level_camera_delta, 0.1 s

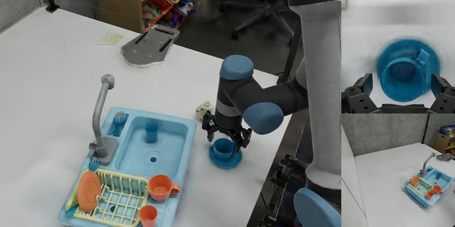R 155 832 663, 0 100 1, 85 0 -52, 73. Camera 887, 0 73 69, 100 0 0

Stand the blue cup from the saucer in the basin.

R501510498500500500501
